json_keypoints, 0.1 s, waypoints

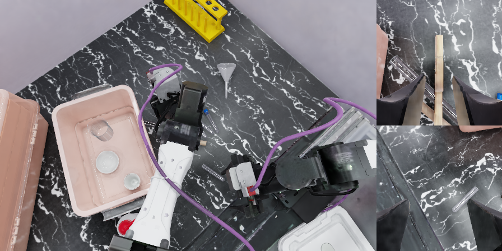R 118 -99 131, 43 74 -52, 87 -50 0, 78. L 391 -130 75, 74 -13 -66, -19 -98 -2, 39. Camera 152 6 776, 23 -20 -95, -66 -76 1
{"right": {"points": [66.6, -188.1, 193.3, 75.7, -74.7, 131.3, 160.2, -123.7, 131.1]}, "left": {"points": [302.6, -113.9, 153.9, 385.7, -158.8, 74.3, 396.9, -101.3, 75.2]}}

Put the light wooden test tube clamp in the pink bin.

{"right": {"points": [67.4, -188.7, 193.5, 75.7, -75.3, 131.6, 160.3, -123.2, 131.5]}, "left": {"points": [302.1, -113.0, 157.2, 385.6, -158.5, 78.5, 397.1, -102.0, 79.2]}}
